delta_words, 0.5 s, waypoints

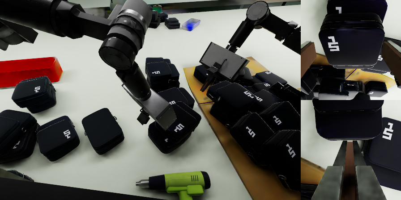R 219 400 435, -39 89 -24, -64 -7 77, 0. L 32 390 279, 29 93 24, -64 0 77, 61. Base. Head 6 47. Camera 612, 0 73 68, 100 0 0

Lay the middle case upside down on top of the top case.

R left 12 down 68 near 1 tipnear 1 ccw 1 tipleft 1 L right 12 down 64 away 9 tipaway 2 ccw 2 tipright 3 close 1 B500500500
